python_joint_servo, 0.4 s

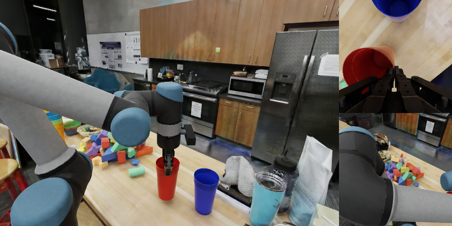R joints -234 -110 134 -115 -87 6, 303 -166 174, 5 3 -100, -87 -49 -6, 3. Camera -145 -393 562, 84 42 -33, 46 -89 2
arm.servo_j([-4.085, -1.925, 2.345, -1.999, -1.515, 0.109])
arm.gripper.move(0.003)

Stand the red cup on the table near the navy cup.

arm.servo_j([-4.084, -1.899, 2.380, -2.058, -1.515, 0.108])
arm.gripper.move(0.000)
